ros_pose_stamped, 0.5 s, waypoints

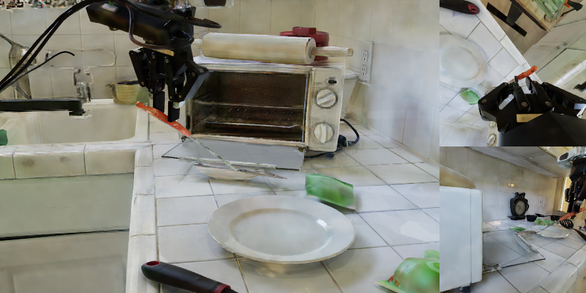R 440 58 167, 2 23 -97, -48 86 19, 26. Camera 172 -631 330, 45 85 -29, 88 -47 0
pose: {position: {x: 0.4397, y: 0.0580, z: 0.1669}, orientation: {x: -0.246, y: 0.962, z: 0.108, w: 0.040}}
gripper: {position: 0.0257}

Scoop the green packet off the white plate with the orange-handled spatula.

pose: {position: {x: 0.4309, y: 0.0775, z: 0.1665}, orientation: {x: -0.290, y: 0.949, z: 0.119, w: 0.033}}
gripper: {position: 0.0000}
